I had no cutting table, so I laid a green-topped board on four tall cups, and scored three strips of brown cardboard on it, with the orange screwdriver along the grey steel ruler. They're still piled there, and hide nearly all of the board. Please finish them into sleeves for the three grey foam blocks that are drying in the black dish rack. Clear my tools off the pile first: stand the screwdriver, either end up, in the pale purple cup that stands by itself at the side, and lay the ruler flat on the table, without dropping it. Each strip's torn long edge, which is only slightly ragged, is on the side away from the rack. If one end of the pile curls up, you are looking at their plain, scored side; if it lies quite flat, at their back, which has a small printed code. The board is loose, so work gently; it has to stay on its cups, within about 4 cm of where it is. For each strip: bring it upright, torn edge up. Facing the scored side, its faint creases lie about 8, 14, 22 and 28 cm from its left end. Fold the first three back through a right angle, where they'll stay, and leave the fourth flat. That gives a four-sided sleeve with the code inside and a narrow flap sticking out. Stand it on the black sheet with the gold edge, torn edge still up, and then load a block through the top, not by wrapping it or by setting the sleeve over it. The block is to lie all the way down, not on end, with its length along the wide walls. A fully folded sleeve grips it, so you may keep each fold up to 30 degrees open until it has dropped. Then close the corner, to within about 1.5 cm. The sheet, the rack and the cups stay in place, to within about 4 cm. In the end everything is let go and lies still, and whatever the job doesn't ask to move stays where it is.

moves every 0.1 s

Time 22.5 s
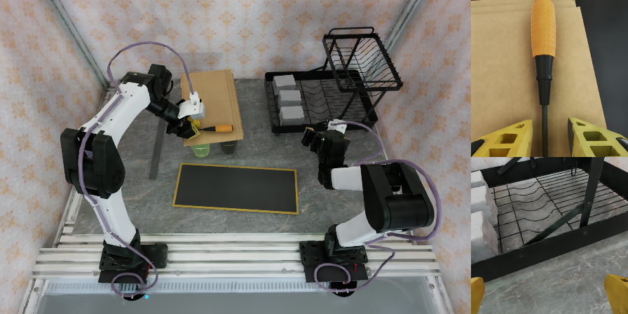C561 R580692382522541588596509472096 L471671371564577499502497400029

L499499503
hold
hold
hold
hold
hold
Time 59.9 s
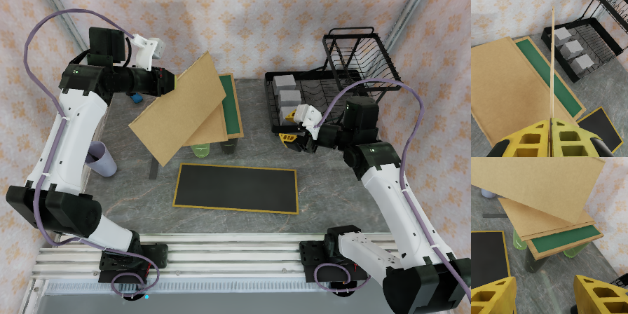C561 R532641352418533547538469587047 L462626378560557556579468447002

R504499495485491506500 L521499474514513523498
R504498494486492506505 L521501476514513522498
R504498494485492507505 L522504477513513521498
R504499494485492507500 L522508476509516516498
R504499495485492507500 L523510475505520511498
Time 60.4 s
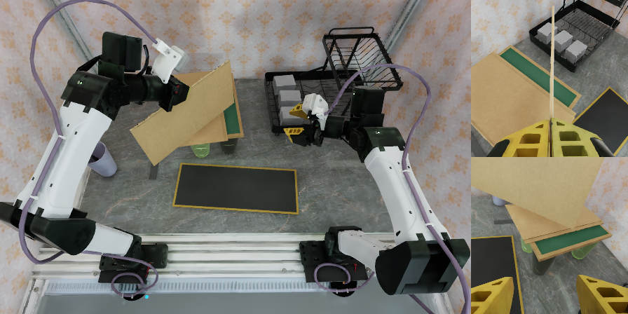C561 R534639355414532539534480592051 L472621366559559555570495429002

R503499495485492507500 L523512475501523507498
R503498494484492508500 L527511472499526505498
R501498494484492508500 L532507468499529503498
R499498493484492508500 L535504466499531502498
R494499493486487506500 L536505467498532501498
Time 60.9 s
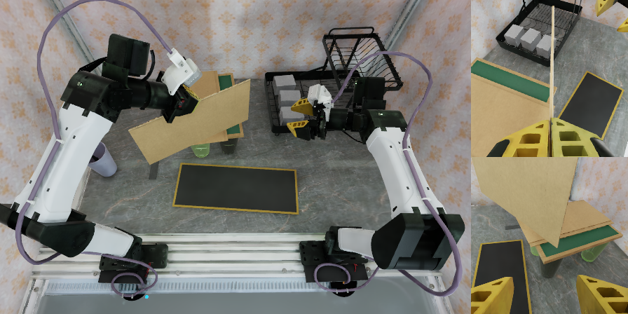C561 R536638358410530530528491595051 L480620355570560538547501412002

R491499493488483505500 L535509468497532501498
R484500492489480504500 L526513478495523502498
R479502487490478503500 L518514487495515502498
R476501480490480504500 L511512494496509501498
R476499476490483504500 L509512498496506501498
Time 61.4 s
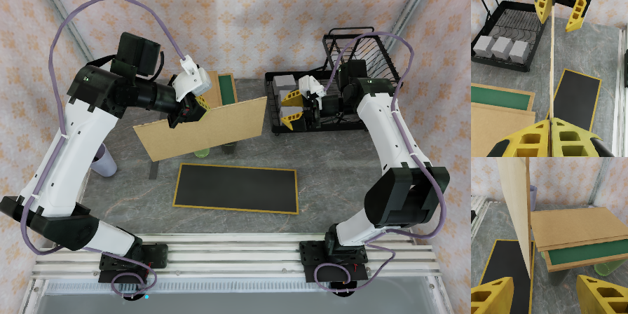C561 R530638361406532510507491599051 L486620349576560524529502404002

R479498474489486504500 L509511499496505501498
R482496478489488504500 L509511500496505501498
R485497482489490503500 L508510500496504501498
R490499484488493503500 L505506500498502500498
R491498484488494503500 L502501499
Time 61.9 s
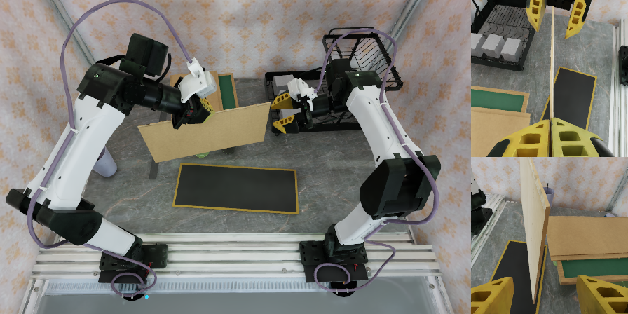C561 R524638358405532499495490599051 L488623349576562519525498403002

R491497485488494503500
R489497485488494503500
R488498485487494503500
R490498486487495503500
R493497488487496503500
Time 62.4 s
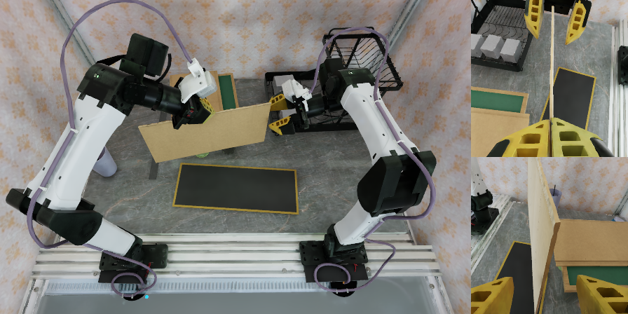C561 R521638357406532494490490599051 L488623348576562518525498403002

R496497489487497503500
R498497488487498503500
R498497488487498503500
R498497488487498503500
R498497489488498502500
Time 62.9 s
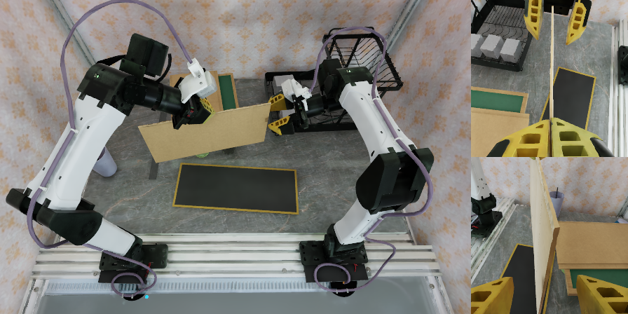C561 R521638356405530491489493599051 L488623348576562518525498403002

R499498490490499501500
R500499492493500500500
R500499494495500500500
R500500496496500499500
R500500497
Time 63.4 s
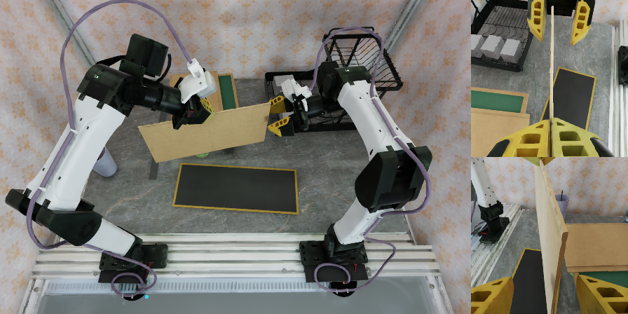C561 R520637354405529488488500599051 L488623348577562519525499403002

R501501498
R501501500
hold
hold
R500500501501500500460
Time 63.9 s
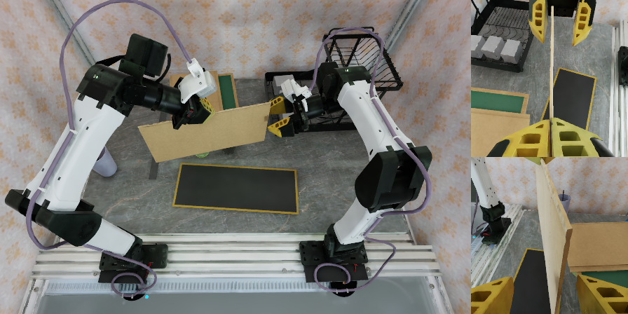C561 R520637354405529488487501599042 L488623348577561519525499403002

R500500501501500500460
R500500501501500500467
R500500501501500500488
hold
hold
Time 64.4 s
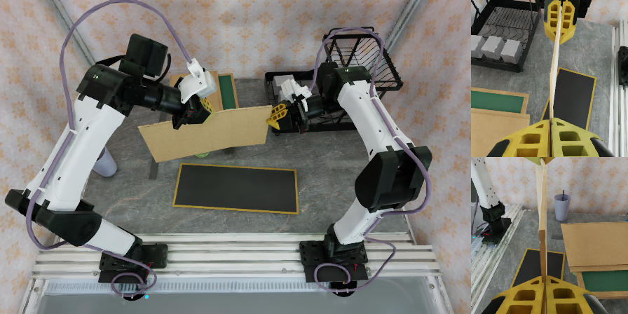C561 R520637354405529488488502599002 L488623348577561519525499403002

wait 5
L500501500499500500540
L500501500499500500540
L500501500499500500526
hold
hold
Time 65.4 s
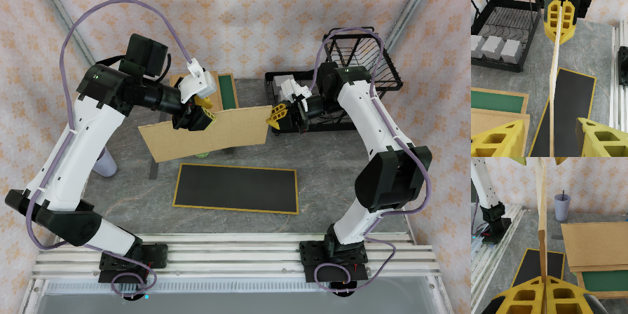C561 R520637354405529488488502599002 L488623348577561519525499403042

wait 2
L500486500
L500471500
R500496501 L498461501
R500491500 L495465500497500501500
R491491500500505500499 L482486502493494503500
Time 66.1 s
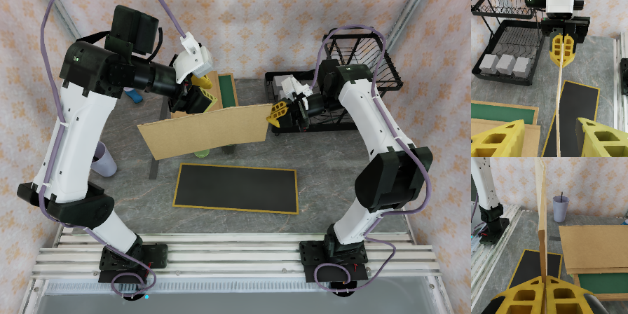C561 R520635355405528489488499599002 L489607350579557523525505403042

R481495498498509500499 L471501507491488504500
R473497496497513501499 L460511513490482504500
R470491498500516502499 L456508517493479503500
R470488507501518503499 L454505518495478502500
R470489514501520503499 L453501517498477502500
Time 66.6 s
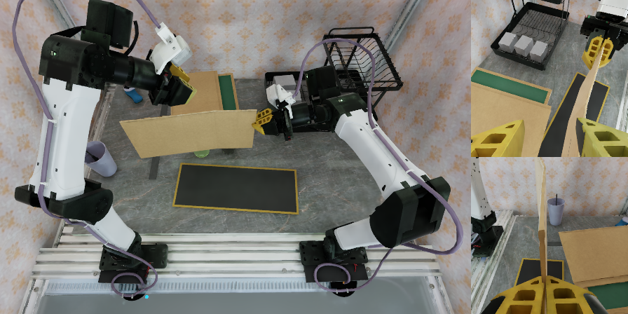C561 R509636350404528498498502600002 L475608357572561535545498411042

R470490516501521503499 L453498519499477502500
R471490515501522503499 L454498521500477502500
R469488513503527503499 L454498523501477501500
R468487513504531503499 L454498523501477501500
R468487513504535504499 L453496523502477501500
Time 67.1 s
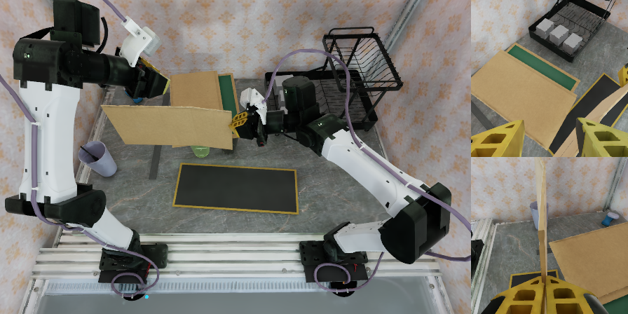C561 R494637349406531516518504598002 L458609364559562551568496427042

R471485517505538504499 L453494524503477502500
R473485521505540505499 L453494524503477502500
R476483523505541506499 L453494524503477502500
R476484525505542506499 L452494525503477502505
R475485528504542506499 L451494526503476502505
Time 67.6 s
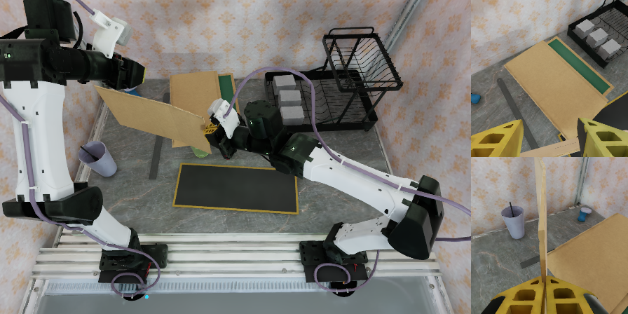C561 R478639346418534545548500588002 L441608371543563565585496447045

R475481528505543507499 L453496527503476502500
R477474526506543509499 L455500528502476502500
R480474524507543510499 L465514525502482502500
R483478523506542510499 L473528521501488502500
R490485521504539508499 L481534514501493502500
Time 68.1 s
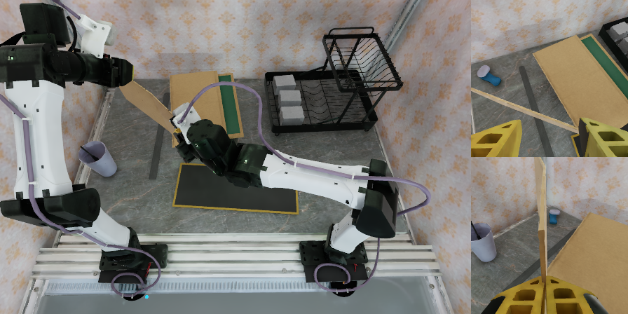C561 R462638349440532573576496565002 L430617378529566569594494465046

R497490519503535507499 L486519509506495503500
R503493515502531505499 L490504507510496503500
R506495513502526505499 L491498506510497503500
R505497510502523504499 L491494507509497503500
R505499508502521503499 L491493507507497503500
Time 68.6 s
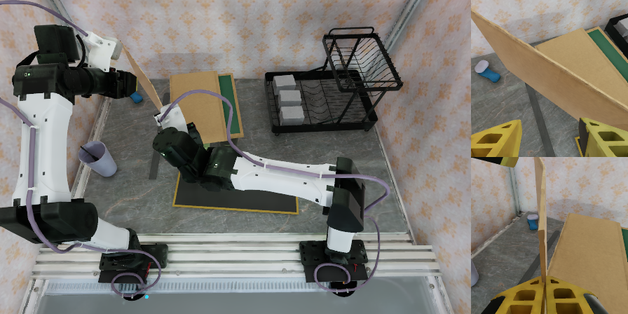C561 R457637352459530586590498544002 L429624378529565571594495466046

R503499507502519502499 L491492506505497503500
R504500506502518502499 L492492504505497503500
R504500506502517502499 L492493503504497503500
R504500505502517502499 L492493503504497503500
R505501504502515501499 L493494501503497502500
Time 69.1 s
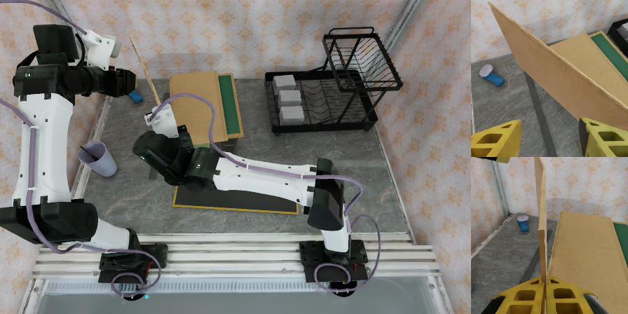C561 R454638352469531590594499533002 L428623380527563573594498467046

R508500504502513501499 L494496500502498501500
R510500504503511501499 L497498500
R510498504503510501499
R509497504503509502499
R508497504503508502499 L501502500
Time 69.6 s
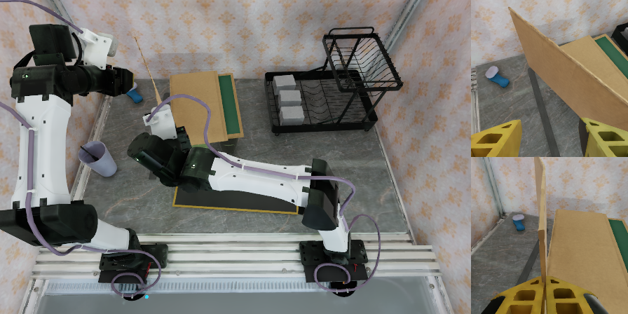C561 R454639352473532591596499529002 L427622380525562575595499469046

R507497504503507501499
R507498503503506501499
R505498503503505501499
R504498502502504501499
R502499501
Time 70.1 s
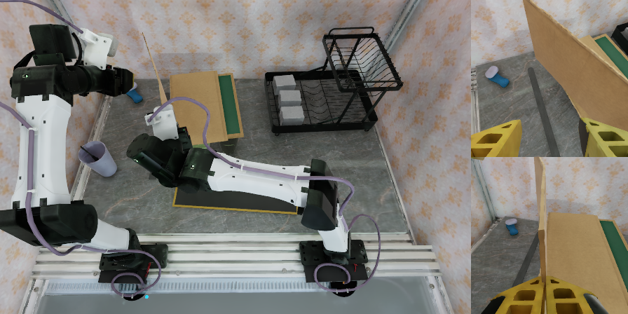C561 R456638353478529593597498523002 L427622380525562575595499469046

hold
hold
hold
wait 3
L504493502499493500500
L508485505499485500500
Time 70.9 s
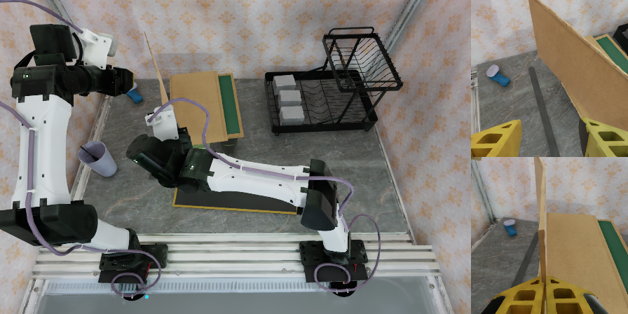C561 R456638353479529593598498522002 L428621380523562575596499472046

L513479507500479500500
L514479510500475500500
L513493512497472500500
L512503515496469500500
L513509516495468501500
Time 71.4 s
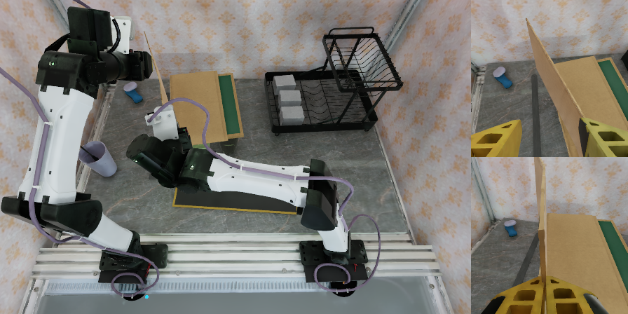C561 R456638353479529594598499522002 L440614384506560580600499493046

L511508515496468501500
L502504510498474502500
L498506505498475502500
L497507503498477502500
L499506503499482502500
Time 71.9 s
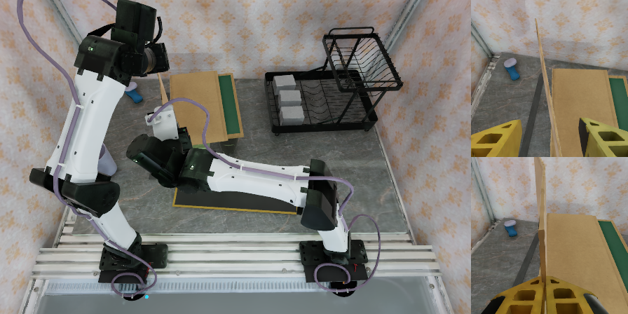C561 R456638353479529594598499522002 L446615388486560578598498519046

L498513501498486503500
L493516499497488504500
L493516500497490504500
L495518500497492504500
L496518500497494504500
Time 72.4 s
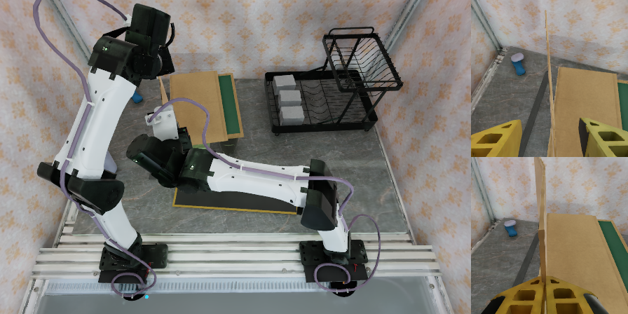C561 R456638353479529594598499522002 L446619388478562575596499529046

L497516500498494503500
L497507500501495502500
L497499500503496501500
L497495500503496502500
L497491499504497501500
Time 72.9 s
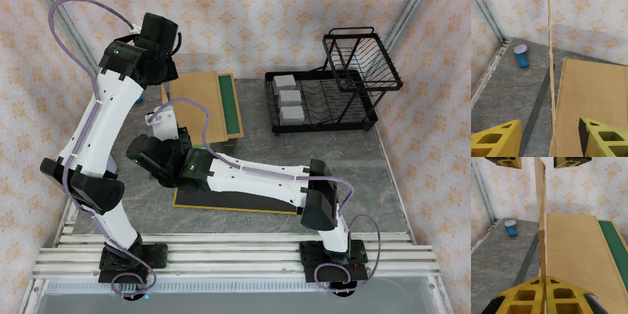C561 R456638353479529593598499522002 L446625389475564572595501532046

L497491498504497502500
L497491498503498502500
L497492498503498502500
L497492498502498501500
L497493498
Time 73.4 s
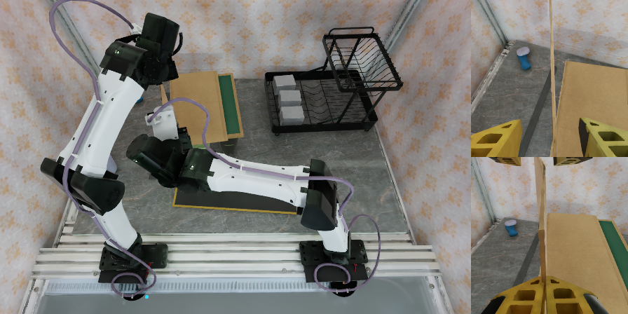C561 R456638353479529593597499522002 L446624389473563573594502534046

L498494498
L499495498
L500495499
L500496499
hold
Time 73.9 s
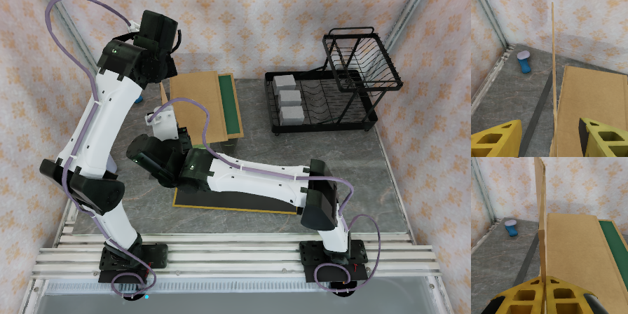C561 R456638353479529593597499522002 L445621389473561575594500534046

L499504498
L499505498
L500505499
L500505499
L500504499
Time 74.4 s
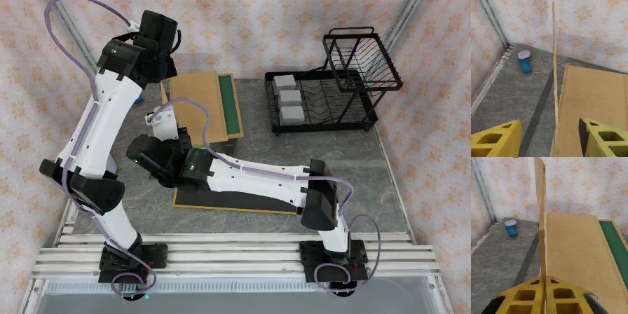C561 R456638353479529593597499522002 L445621388472561574594501534046

L500504500
L500503500
L500503500
L500503500
L500503500
L500502500
hold
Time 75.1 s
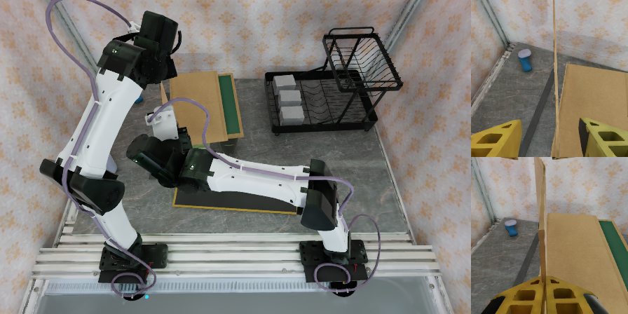C561 R456638353479529593597499522002 L445622388472562574594501534046

hold
hold
L501503502501501500487
L501506503501501500487
L502505506503502500483
L504500510505502499489
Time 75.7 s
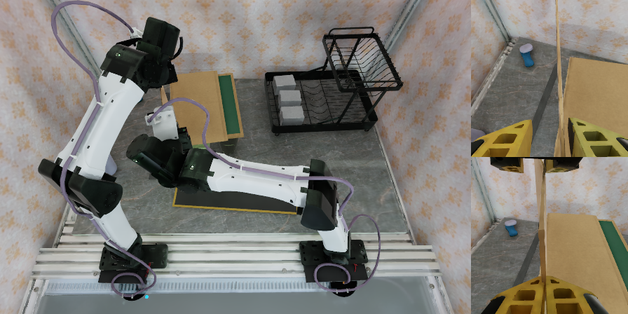C561 R456638353479529593597499522002 L445626387471564571594504534029

L504495510506502499494
L504492509506502499500
L503491507505502499500
L502491506505501499500
L502491505504501499500
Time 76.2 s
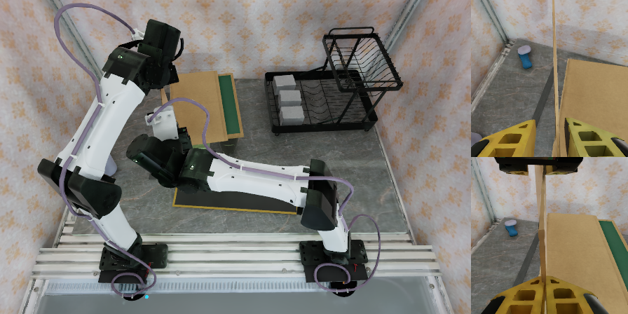C561 R456638353479529593597499522002 L445627388472562573594503534024

L502491505504501500500
L502492504503501500500
L501493503503501500500
L501495502
L500496501
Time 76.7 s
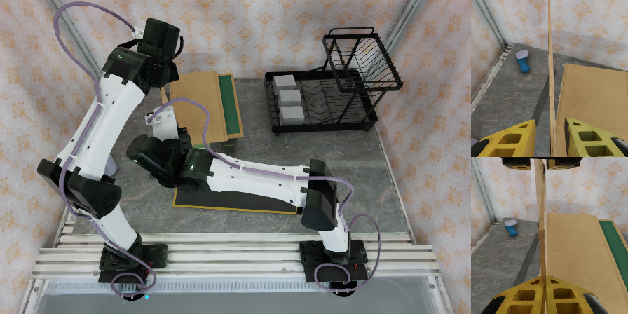C561 R456638353479529593597499522002 L446625390473560575594502533024

L500498500
hold
hold
hold
L500500500500500500476
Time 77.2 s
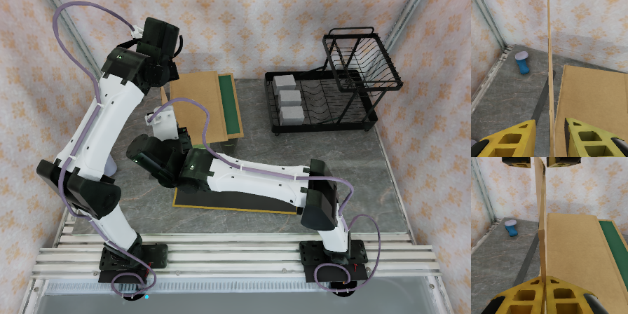C561 R456638353479529593597499522002 L446625390473560575594501533016

L499501500499500500476
L500500500500500500492
hold
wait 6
R502495492500492500499 L506500495499507500498
R504490484501485501499 L512500490499515500498
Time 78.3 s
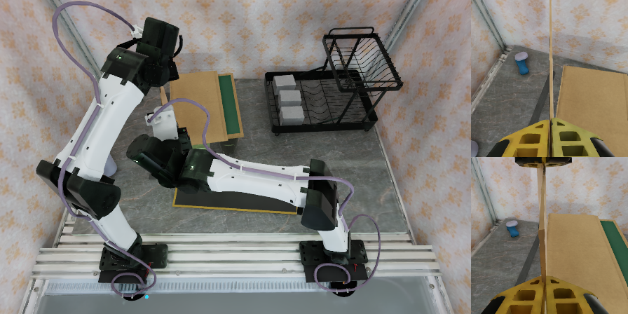C561 R456638353477528593597500524002 L446625389474560576595501531002

R510490479501482501499 L518500486499522500498
R514487478501482500499 L522496484500526500498
R515486480501483500499 L525495485500528500498
R516489482501484500499 L528498488499530499498
R520491490501486500499 L530500489499531499498
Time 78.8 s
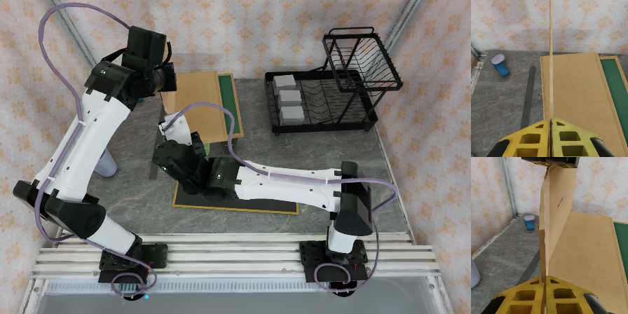C561 R461637346460528587591501542002 L452623382498561579600501502002

R524491498502488500499 L531501488499532499498
R523492498502488500499 L530501487499531498498
R522491496502487500499 L528501487499531498498
R521491494502487500499 L528502483498531498498
R520491493502487500499 L527504479497532497498
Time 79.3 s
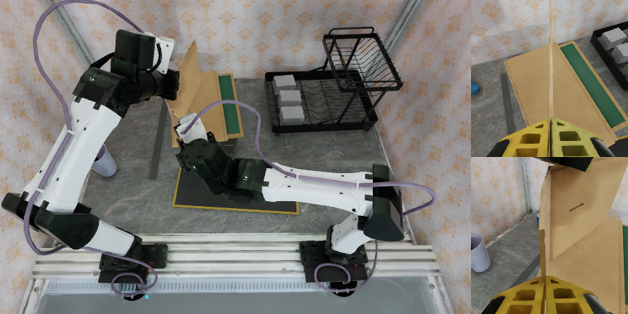C561 R467636343447528580583501555002 L461623377525561575595501468002

R520491493502487500499 L526501477497531497498
R518492493502488500499 L523499477497528497498
R516493494502490500499 L520498479496524497498
R516492496502491501499 L517501484495520497498
R516492498503493501499 L514503488494516497498
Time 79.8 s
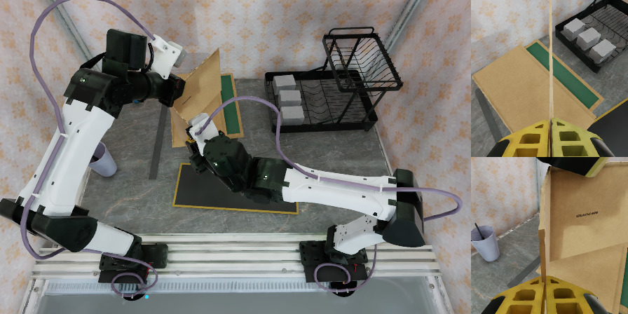C561 R472635340438528573576500565002 L467621371545562565582501442002

R517493500503494501499 L513507492494514497498
R516494500503495501499 L512510495493512497498
R513495500502496501499 L509511498492508497498
R510496499501498500499 L509508499494506498498
R508497498500500499499 L508505498496504498498
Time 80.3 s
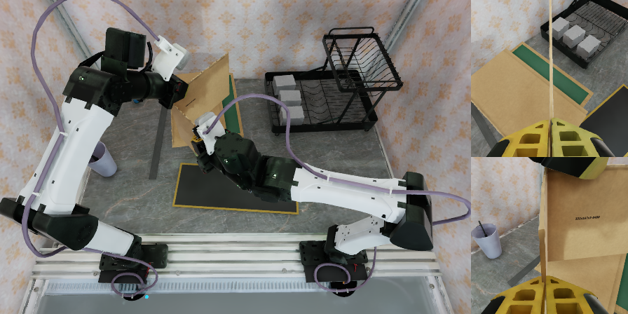C561 R475635340435528571574500567002 L470621369551562560575501434002

R508499497499501499499 L508503497498504499498
R508499497 L508503497498503499498
R509499499 L507503498498503499498
R509499499 L506503498498503499498
R509499499 L506503498498503499498
R509499499 L506503498498503499498
R509499499 L506503498498503499498
R508499500 L505503498498502499498
R505500500 L503504500
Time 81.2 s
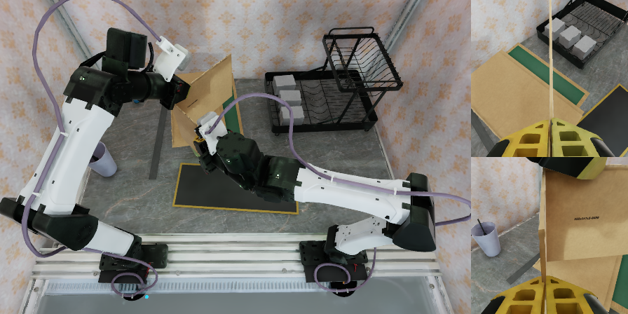C561 R476634340436529571574500567002 L471621368554561558574500432002

R503500501 L501504501
L500504502
L500503502
L500503502
L500503502
L500503502
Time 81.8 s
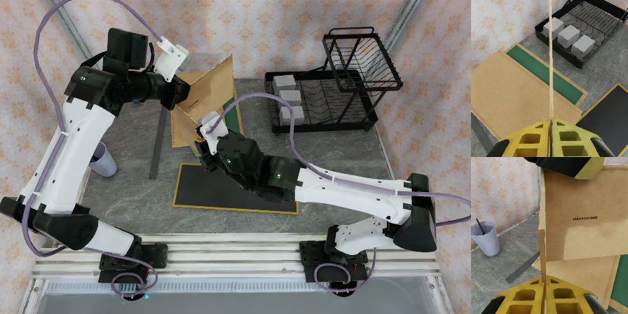C561 R477635340437530571575500566002 L472622368554562557573499432002

L500502501
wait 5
R499499500501499500532
R499499500501499500532
R498498500501499500521
R498497499
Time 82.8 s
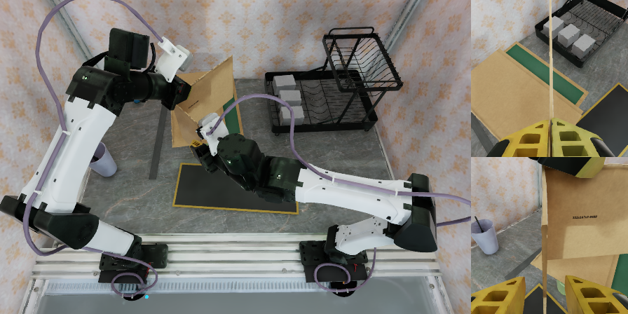C561 R477635340437530571575499567033 L472622369554562557573499432002

R498496499
R498497500
R510497491500500502515
R521497481500500502515
R530497475500500501508
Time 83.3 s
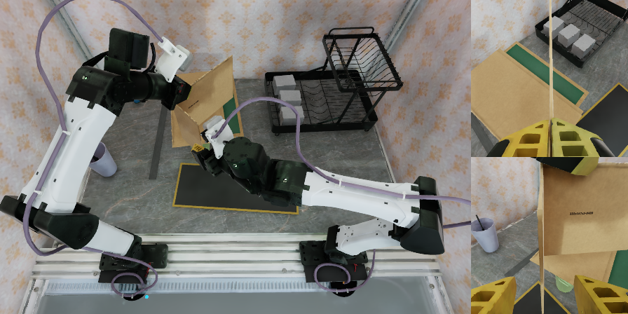C561 R481635337436529571574499567047 L472622369553562557573500432002

R535498485500496501500
R539505500499492499500
R539513509498488497500
R536515511498484495500 L502500495500505499498
R531514506497480495500 L505500490500510499498
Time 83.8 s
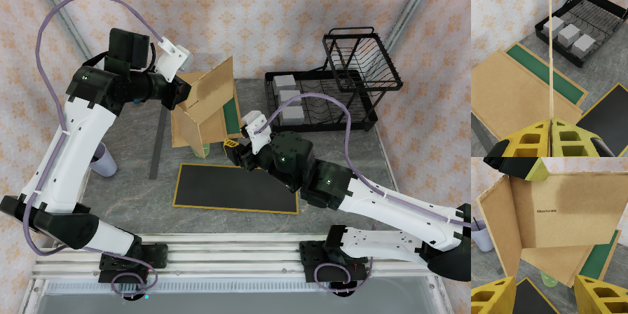C561 R500632340433524570572500570047 L472622368554562557573499431002

R528515502497477495500 L509500484500515499498
R514516495497479496500 L507500485500513500498
R513516493496477496500 L508500484501515500498
R516516495496476497500 L508500482501517500498
R527515501496476497500 L509499480501519499498
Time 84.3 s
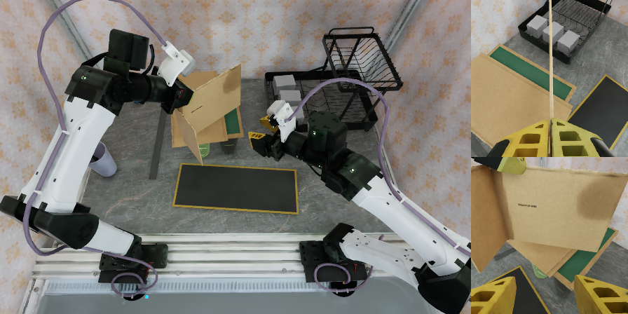C561 R514634347424527560562498579047 L474623364561563548563499422002

R517512494496479498500 L508498483501516499498
R513510489496476499500 L509498482501516499498
R516508491496475500500 L510497481501517499498
R527507500496476500500 L511497479501519499498
R517503497497479501500 L509496483501516499498
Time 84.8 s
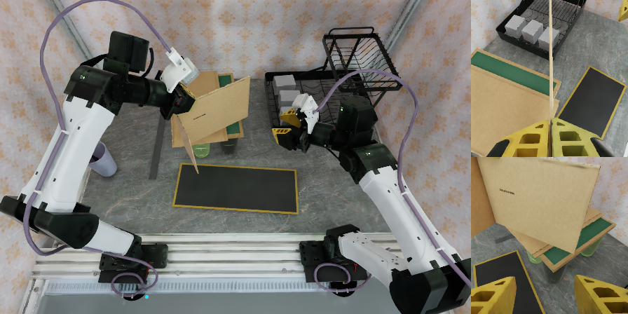C561 R528637352418530549550498586047 L477624359568563537550498413002

R512499495497474502505 L510495481501519498498
R514498497497470503505 L512495477501523498498
R508497505497469504500 L514496473501527498498
R496501502496468505500 L515496469501529498498
R481505493493468505500 L512497475500522498498
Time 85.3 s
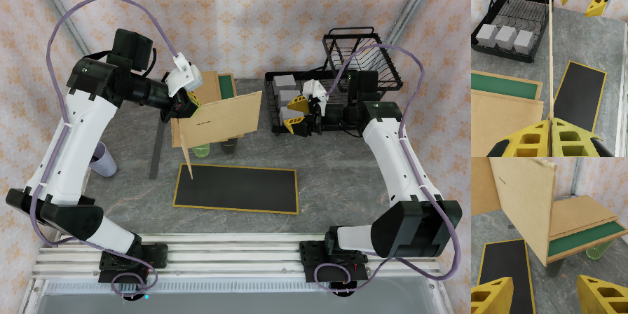C561 R533639360409534524525496597052 L480624353574563521528499404002

R475496490495469506500 L508496480500516497498
R473493485494474507500 L505496486500510497498
R474496480492479507500 L504495489500507497498
R483496478490487507500 L504495491500506497498
R485494482490490507500 L504495492499505497498
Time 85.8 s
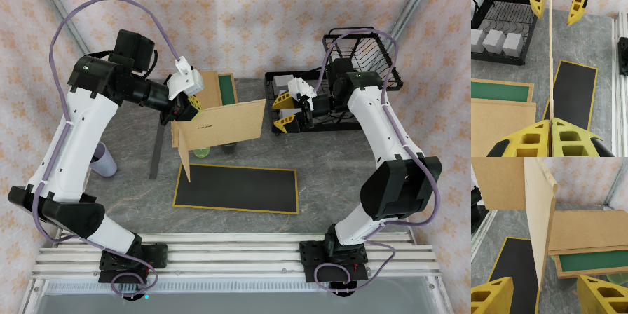C561 R525639359406535501498492600052 L481624350576563515521499402002

R486493487489491507500 L503495494499504498498
R484494490489491506500 L503496496500503498498
R487495492488493506500 L501499498
R488496491488494506500
R489495491488494506500 L500502500
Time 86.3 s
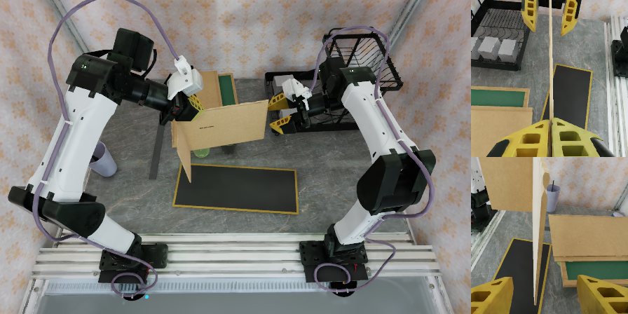C561 R522639358406535494491491599052 L482622349578561513517499401002

R487495492488494506500 L500503500
R486495492488494506500 L500503500
R488495492487495506500 L499503501
R491494493488496505500 L500503501
R494494494488497505500 L500502501
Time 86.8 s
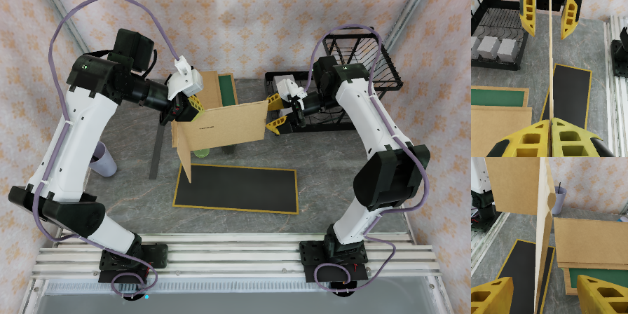C561 R519639357407535490486491599052 L482623349578561512517498401002

R495495494487498505500
R495496494487498505500
R495497495487499505500
R495497495489499505500
R497495494491499504500
